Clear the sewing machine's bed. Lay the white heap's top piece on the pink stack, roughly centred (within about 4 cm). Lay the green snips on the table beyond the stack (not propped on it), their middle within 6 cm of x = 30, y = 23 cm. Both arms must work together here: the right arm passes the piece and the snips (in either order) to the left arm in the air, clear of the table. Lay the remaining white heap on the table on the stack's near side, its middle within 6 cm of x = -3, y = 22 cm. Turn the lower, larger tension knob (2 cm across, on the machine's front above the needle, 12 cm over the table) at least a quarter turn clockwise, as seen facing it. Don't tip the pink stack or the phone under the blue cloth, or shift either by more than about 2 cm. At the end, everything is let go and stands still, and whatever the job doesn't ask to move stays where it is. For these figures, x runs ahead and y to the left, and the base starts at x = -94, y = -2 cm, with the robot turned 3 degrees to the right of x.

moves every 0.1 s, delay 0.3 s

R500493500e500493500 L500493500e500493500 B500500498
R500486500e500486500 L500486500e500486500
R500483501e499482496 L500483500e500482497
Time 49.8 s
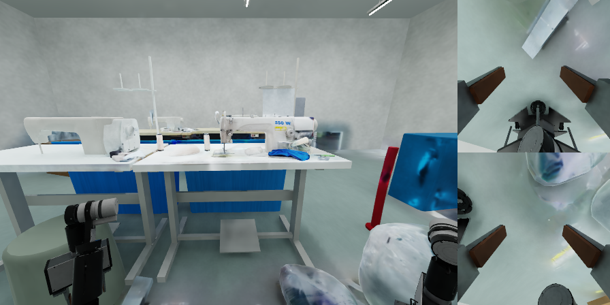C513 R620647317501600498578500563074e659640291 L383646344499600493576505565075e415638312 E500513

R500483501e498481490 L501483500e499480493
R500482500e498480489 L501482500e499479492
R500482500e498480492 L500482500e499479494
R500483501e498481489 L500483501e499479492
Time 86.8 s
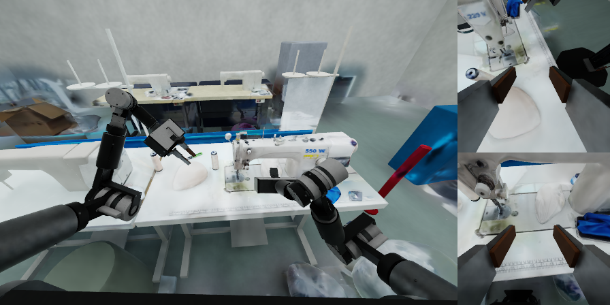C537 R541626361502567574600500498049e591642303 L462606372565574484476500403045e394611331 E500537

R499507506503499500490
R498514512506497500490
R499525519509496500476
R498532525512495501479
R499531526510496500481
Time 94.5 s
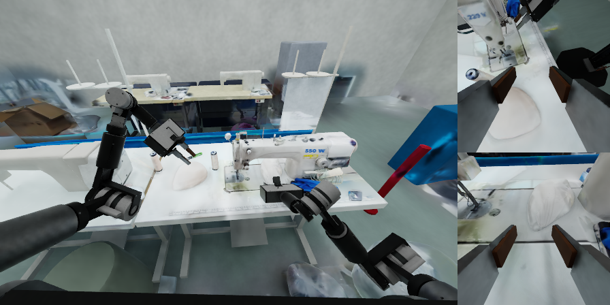C537 R549645372495557582600501506049e616654291 L462606372565574484476500403045e394611331 E500537

hold
R502500504499497499493
R503501508498495499493
R507500514497493499480
R509500518496490499482
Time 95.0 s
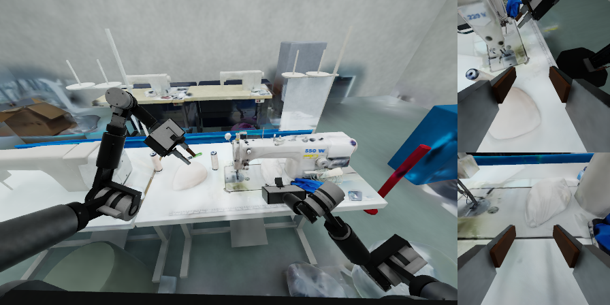C537 R549645372493558581600500508045e619653291 L462606372565574484476500403045e394611331 E500537

R510500519496489499477
R510500519497490499482
R508501517497492499483
R506503515497493499488
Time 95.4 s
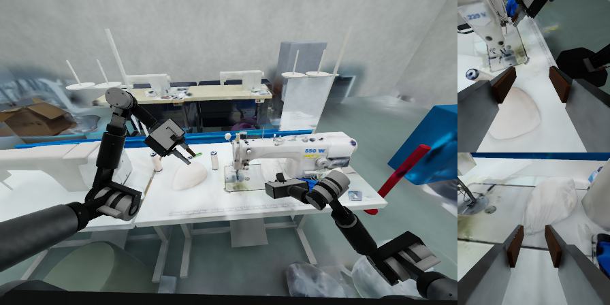C537 R552646379482562576597500523017e626650294 L462606372565574484476500403045e394611331 E500537

R502504512499497500500
R500506510
R498507505
R499506502
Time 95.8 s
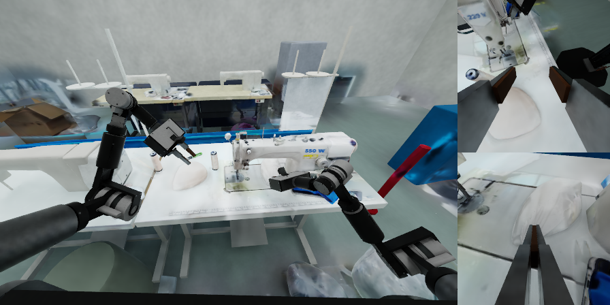C537 R555647385476565572595500532000e632648296 L462606372565574484476500403045e394611331 E500537

R500504500
R500503500
hold
hold
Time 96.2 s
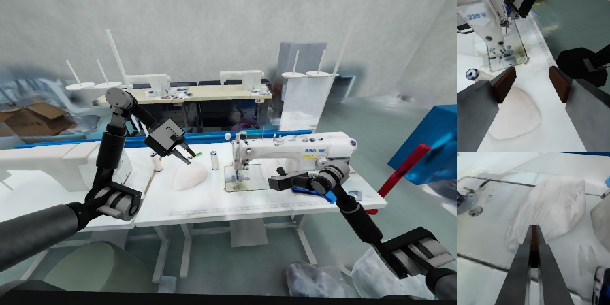C537 R554649387476565572595500531000e632648295 L462606372565574484476500403045e394611331 E500537

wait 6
R500500498
R500500497
R501500494
R501500492
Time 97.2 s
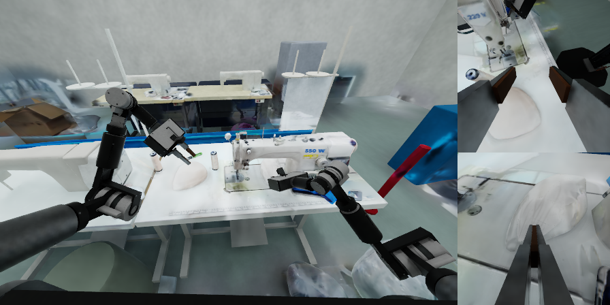C537 R554650387476565572595500532000e632648295 L462606372565574484476500403045e394611331 E500537

R501501492
R501501493
R501501494
R501501496
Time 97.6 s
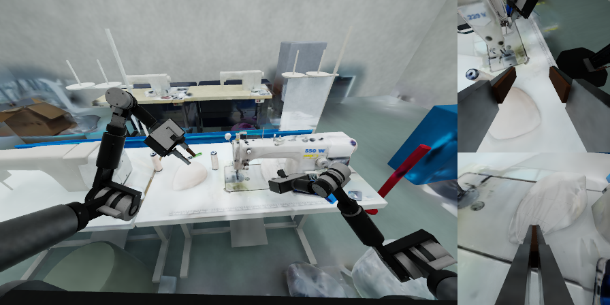C537 R554650384476565572595500532000e632649294 L462606372565574484476500403045e394611331 E500537

R501500498
hold
hold
hold
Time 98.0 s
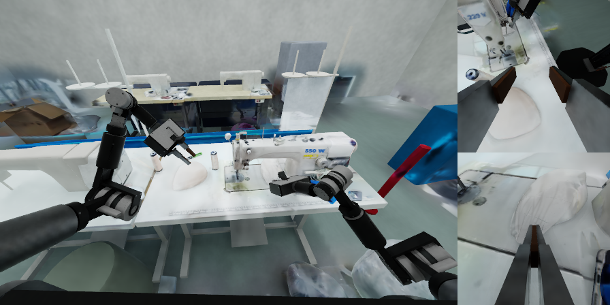C537 R555651382476565572595500532000e633650292 L462606372565574484476500403045e394611331 E500537

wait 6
R499500499
R499501499
R499502497
R498502494
R498501489
R499501484
R498501482
R497501481500502500500
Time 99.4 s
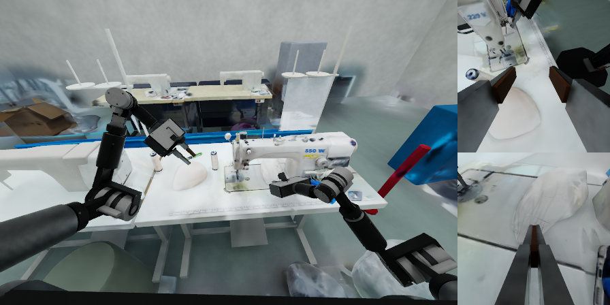C537 R554651379476564573595500531000e633651291 L462606372565574484476500403045e394611331 E500537

R494500479500504500500
R492500477500505500500
R493500482500504500500
R495500487500503500500
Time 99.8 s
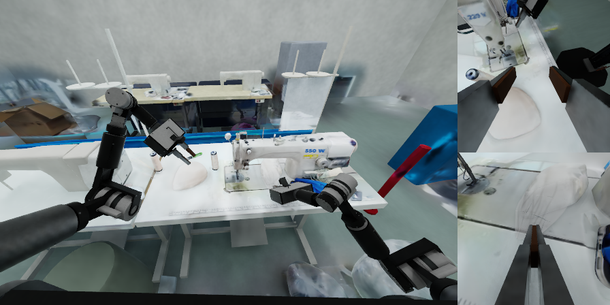C537 R553651371479564573596500528000e631653288 L462606372565574484476500403045e394611331 E500537

R497500493
R498500498e496503496
hold
hold
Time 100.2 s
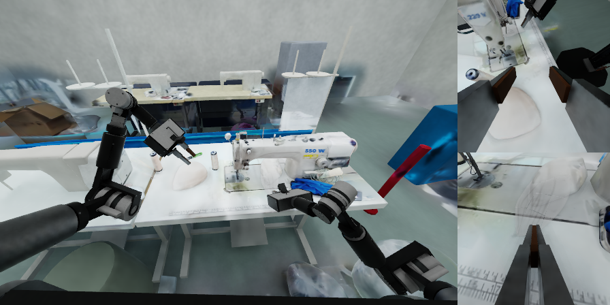C537 R551651365482565574597500523000e627655287 L462606372565574484476500403045e394611331 E500537

hold
hold
hold
hold
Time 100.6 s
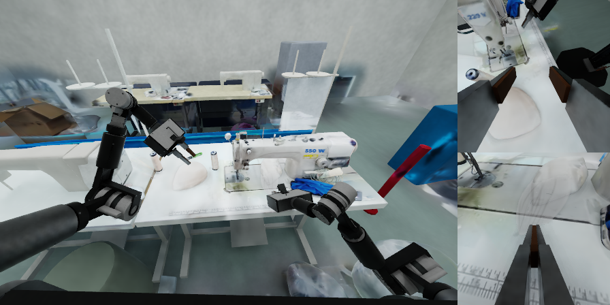C537 R551652365482565574597500523000e625655287 L462606372565574484476500403045e394611331 E500537

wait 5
R500495500
R500490500
R496488507500503500500
R493489513500506500500
R488493520501508501500
R484498526501511501500
R487502518500508500500
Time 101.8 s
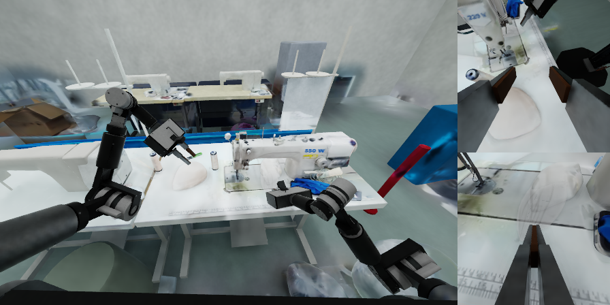C537 R550647368486565575598500519000e620654290 L462606372565574484476500403045e394611331 E500537

R492504510500504500500
R497507505
R499509501
R500507499
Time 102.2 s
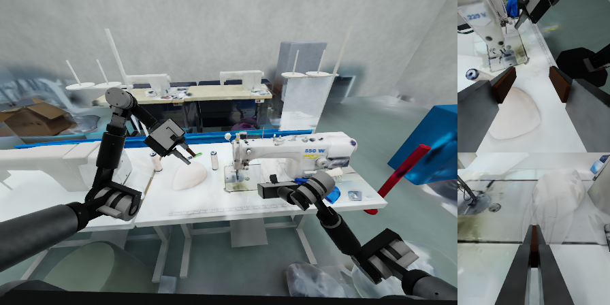C537 R545648376494564577600500507000e612652294 L462606372565574484476500403045e394611331 E500537

R501505499
R500503500
hold
hold
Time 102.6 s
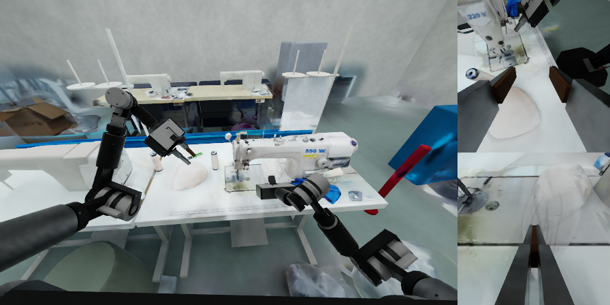C537 R545651376495564577600500507000e611653293 L462606372565574484476500403045e394611331 E500537

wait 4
R496500497
R491500495
R484500491
R479500488
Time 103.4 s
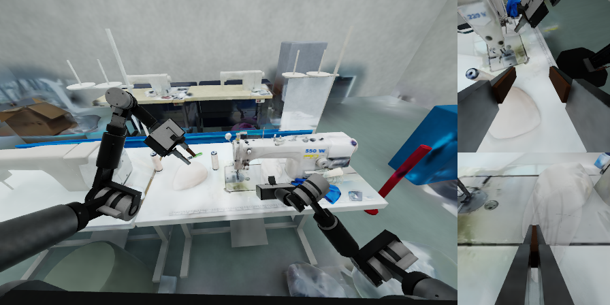C537 R544651376495564577600500507000e610653292 L462606372565574484476500403045e394611331 E500537

R478500487
R478500487
R479500485499501500500
R480500484
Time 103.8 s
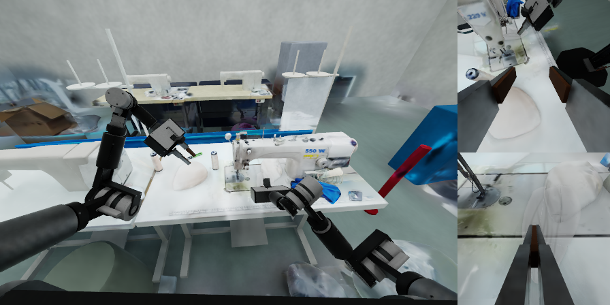C537 R537651372495564577600500507000e604653292 L462606372565574484476500403045e394611331 E500537

R482500482
R485500479500498500500
R487500476
R490500474500498500500
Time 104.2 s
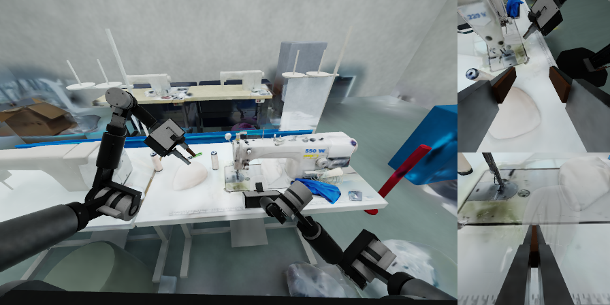C537 R528651365496564576600500505000e597653290 L462606372565574484476500403045e394611331 E500537

R491500472500497500500
R491500472
R493500478500498500500
R495500484e500500499
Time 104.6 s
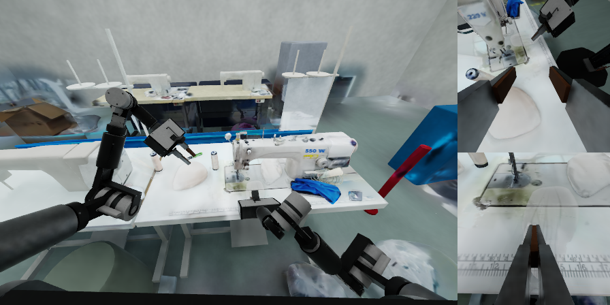C537 R524651354493564576600500509000e594655287 L462606372565574484476500403045e394611331 E500537

R498500492e501499502
hold
R500496500
R500493500
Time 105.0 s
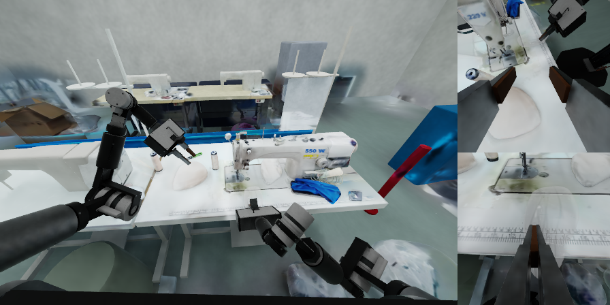C537 R521651347492564576599500511000e593656285 L462606372565574484476500403045e394611331 E500537

R500490497502498497514
R501489493505496493508
R502492489509493489510
R502495485511491485508
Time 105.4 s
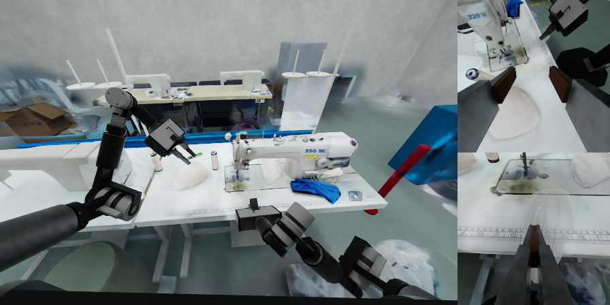C537 R522649346492564576599498512007e593655287 L462606372565574484476500403045e394611331 E500537

R503496484512491484514
R502496484512491484511
R503496484512492484515
R502495484512491484512e506508489
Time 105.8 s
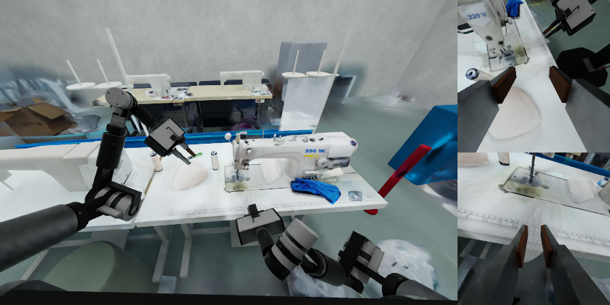C537 R522647340495553585594475521024e595654289 L462606372565574484476500403045e394611331 E500537

R501497488509493487509e505513480
R502500490506496492506
R501499495503497496500
Re501503494
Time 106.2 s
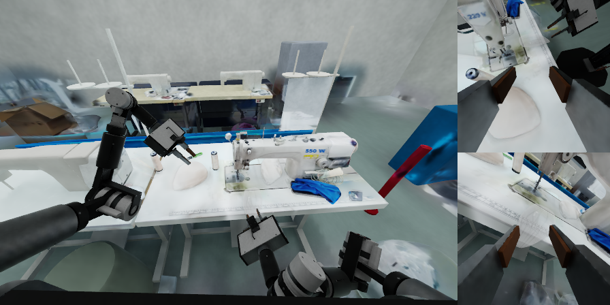C537 R523645334495540591583451526042e597655289 L462606372565574484476500403045e394611331 E500537

Re500504493
hold
hold
hold
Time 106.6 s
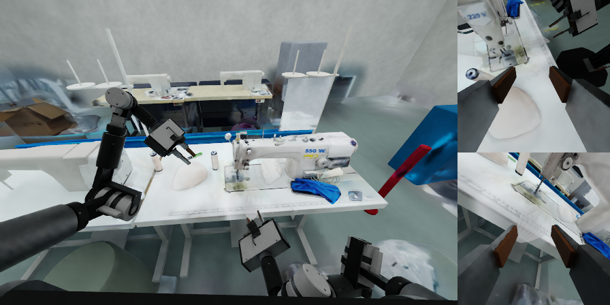C537 R523645333494538592581447527044e598656286 L462606372565574484476500403045e394611331 E500537

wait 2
R500501499502499495500
R500503498505499490500
R500505497508497485500e502509484
R500503498505497489500e503510482
R501503498
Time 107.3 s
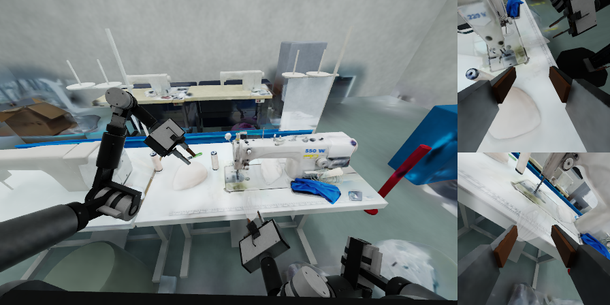C537 R524646333496535594576440525044e598657285 L462606372565574484476500403045e394611331 E500537

hold
hold
hold
R500502499502499496500
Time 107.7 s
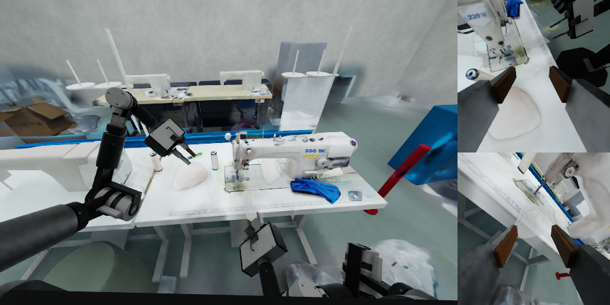C537 R524646332497531595569432525044e599660280 L462606372565574484476500403045e394611331 E500537

R500503499505498492500
R501506499508496486500e512520458
R502509498509494481500e517522449
R503512496509494480500
R502511497509494480500
R502510498510494480500e519510461
